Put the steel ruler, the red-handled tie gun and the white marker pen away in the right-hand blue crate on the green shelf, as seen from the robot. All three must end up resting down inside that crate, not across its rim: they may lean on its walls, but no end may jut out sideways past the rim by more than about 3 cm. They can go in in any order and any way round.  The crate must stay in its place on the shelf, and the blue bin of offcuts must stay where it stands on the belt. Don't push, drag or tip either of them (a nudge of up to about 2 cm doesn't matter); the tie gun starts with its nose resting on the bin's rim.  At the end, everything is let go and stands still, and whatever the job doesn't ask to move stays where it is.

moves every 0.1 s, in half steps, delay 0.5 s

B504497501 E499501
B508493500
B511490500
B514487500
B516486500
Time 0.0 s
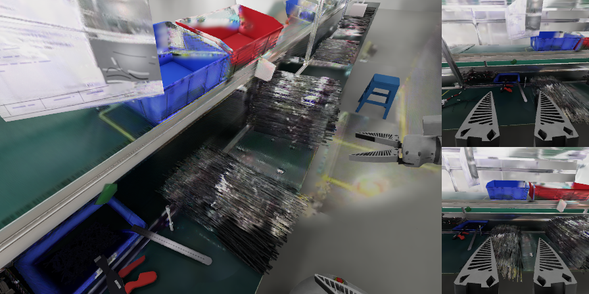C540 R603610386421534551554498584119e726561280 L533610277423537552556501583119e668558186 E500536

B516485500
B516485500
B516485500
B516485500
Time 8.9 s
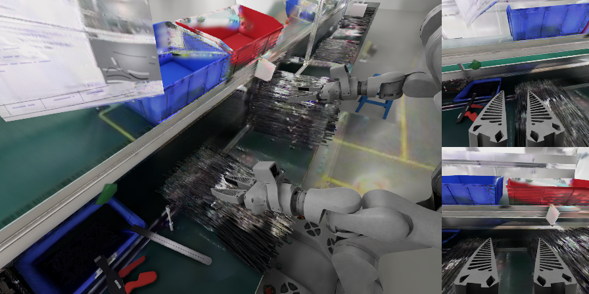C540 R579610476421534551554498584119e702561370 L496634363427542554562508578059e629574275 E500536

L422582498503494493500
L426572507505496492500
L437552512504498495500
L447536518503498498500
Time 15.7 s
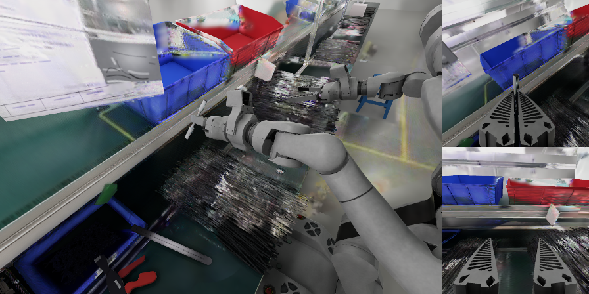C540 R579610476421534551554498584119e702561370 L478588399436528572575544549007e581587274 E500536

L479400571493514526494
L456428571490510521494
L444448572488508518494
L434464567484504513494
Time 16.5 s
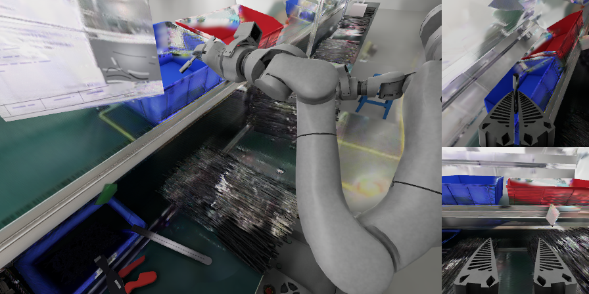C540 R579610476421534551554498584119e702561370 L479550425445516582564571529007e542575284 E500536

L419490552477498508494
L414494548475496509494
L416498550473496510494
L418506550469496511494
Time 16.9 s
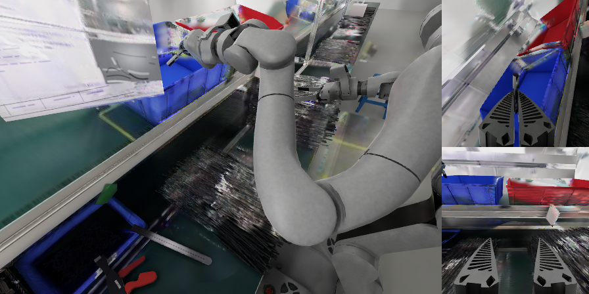C540 R579610476421534551554498584119e702561370 L466551439448525581562577516007e524561295 E500536

L419512548466496510494
L424516542466496510494
L431520537464496511494
L441532531462496511494
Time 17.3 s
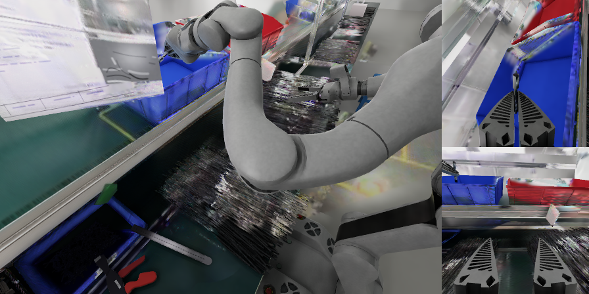C540 R579610476421534551554498584119e702561370 L451557450446539574559580501007e512547309 E500536

L448536526462496511494
L455540519463496512494
L460546516464496514494
L470548512465496513494
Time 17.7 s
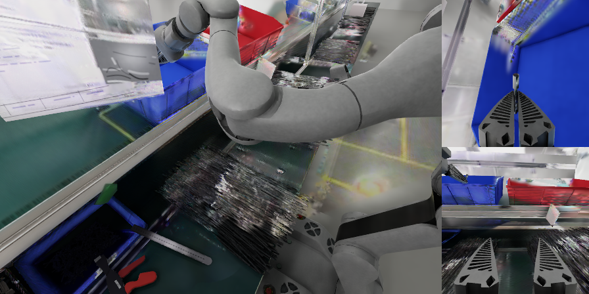C540 R579610476421534551554498584119e702561370 L436567457441554560556581481007e507533328 E500536

L479548509467498512494
L487536506475500509494
L492528503481500507494
L494514502487500506494
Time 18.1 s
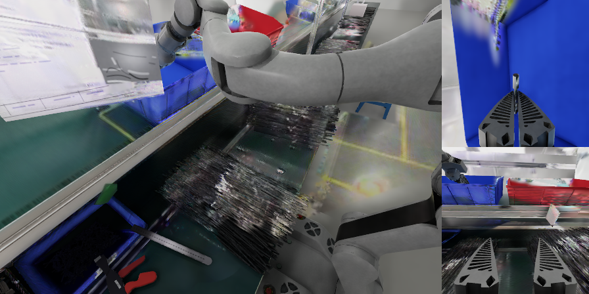C540 R579610476421534551554498584119e702561370 L425579460435565540551576460007e509524348 E500536

L497504502492500505494
hold
hold
L499496498
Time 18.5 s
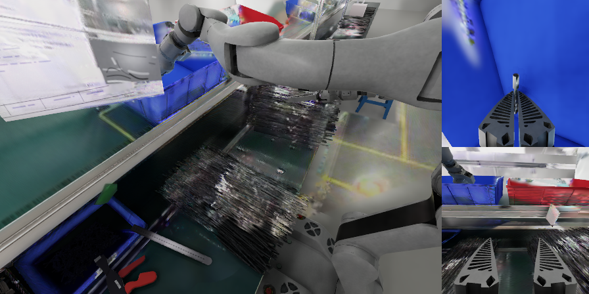C540 R579610476421534551554498584119e702561370 L421589461430567526547570446007e514522363 E500536

L499496498
hold
hold
hold
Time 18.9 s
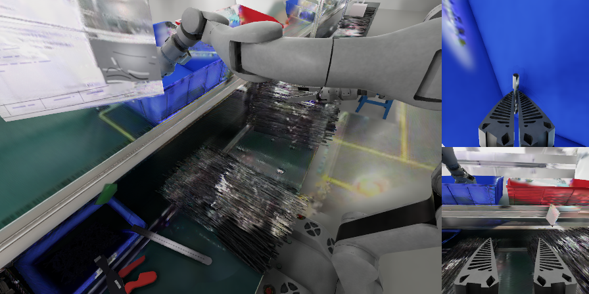C540 R579610476421534551554498584119e702561370 L420591461429566522546568443007e517523368 E500536

hold
L499500498500500500520
L500500500500500500520
L500500500500500500516
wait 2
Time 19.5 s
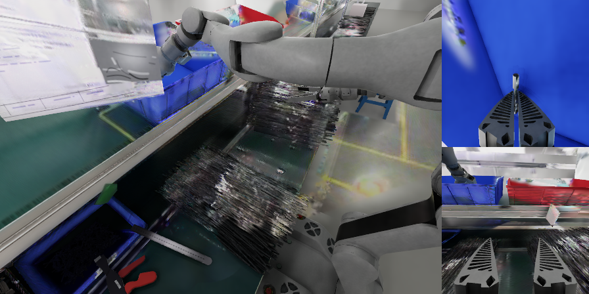C540 R579610476421534551554498584119e702561370 L420590461428566522545568443007e517523368 E500536

hold
hold
L502496499503500498500
L504492500505502497500
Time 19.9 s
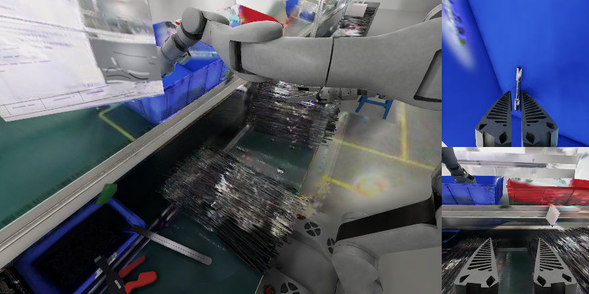C540 R579610476421534551554498584119e702561370 L420590461428566522545568443025e517523368 E500536

L512478497513504491500
L520466494520508487500
L525446491527510487500
L532436491532512487500
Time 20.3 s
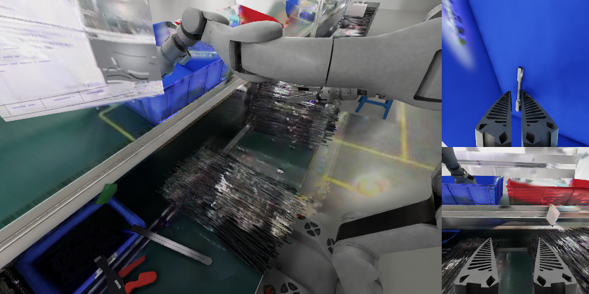C540 R579610476421534551554498584119e702561370 L420590461428566522545569443025e516523367 E500536

L543430493537514488523
L553430497541514490523
L566438495544512491512
L574448493546512490500
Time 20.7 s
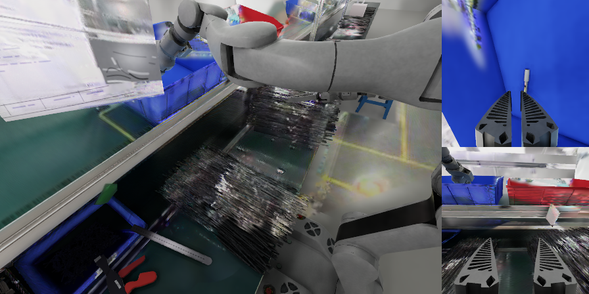C540 R579610476421534551554498584119e702561370 L424583462434567533547572449025e512522356 E500536

L579462482546510487500
L584472475547508484500
L580490465543504482500
L575504458537502481500
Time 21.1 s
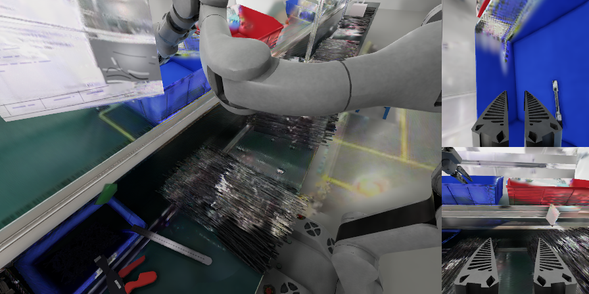C540 R579610476421534551554498584119e702561370 L434565463443558558548581466046e507527334 E500536

L571516452535500480500
L569522448532498479500
L567536445526496478500e561568432
L565540442522494479500e566566436
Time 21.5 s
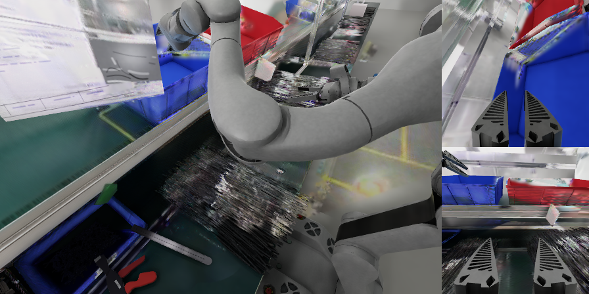C540 R579610476421534551554498584119e702561370 L449550461451536580553585494047e510542315 E500536

L561544432519492478500
L561552429518490476500
L555568424514488474500
L552578419510486472500
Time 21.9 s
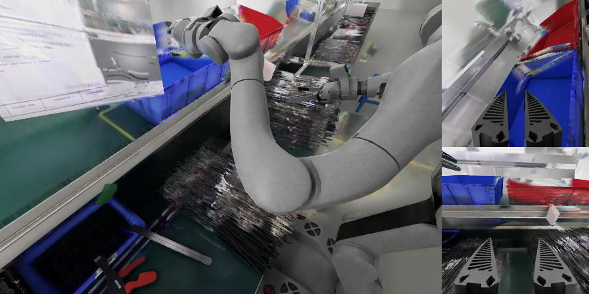C540 R579610476421534551554498584119e702561370 L462547451454518587562576517047e520558300 E500536

L542598414507482470500
L533612412504480469500
L521624410500480467500
L509628411500480467500
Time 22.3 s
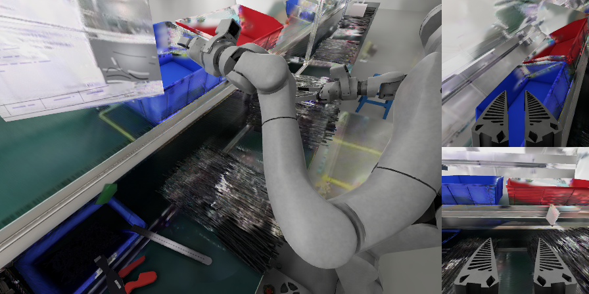C540 R579610476421534551554498584119e702561370 L472551436449511585570564533047e535571288 E500536

L501628413498478468500
L498628416497478469500
L491626416495478470500
L488628415496478472500
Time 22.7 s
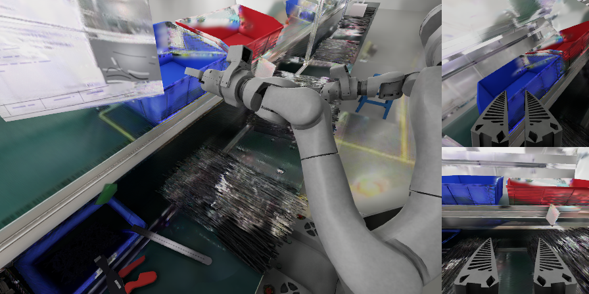C540 R579610476421534551554498584119e702561370 L478567418440517578575548546047e556582279 E500536

L486626416496478472500
L485624417497478473500
L485622417495476474500
L485622417495476474500
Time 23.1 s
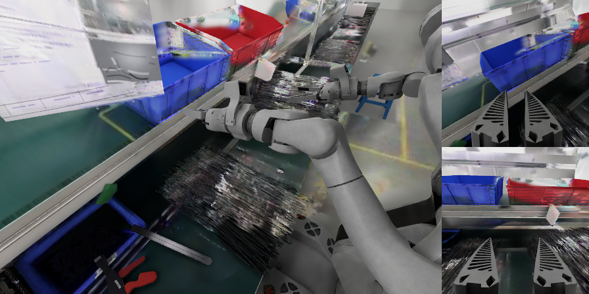C540 R579610476421534551554498584119e702561370 L476592401434532568575533557047e574586274 E500536

L483622418497478473500
L483622418497476473500
L482620421496476476500
L479618423496476476500
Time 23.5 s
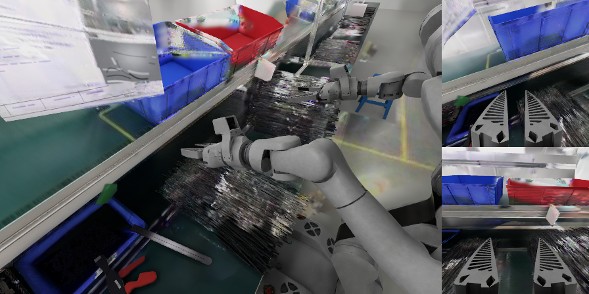C540 R579610476421534551554498584119e702561370 L472616384431546556570522568047e584588274 E500536

L478620426497474473500
L478620429496474472500
L474610441496474472500
L470600450496474472500
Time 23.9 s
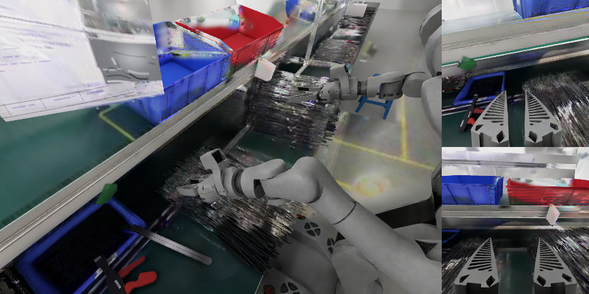C540 R579610476421534551554498584119e702561370 L468641367433560543561512578047e588591277 E500536

L473574472499480477500
L475554487500484481500
L483530496500490488500
L491512504500494493500
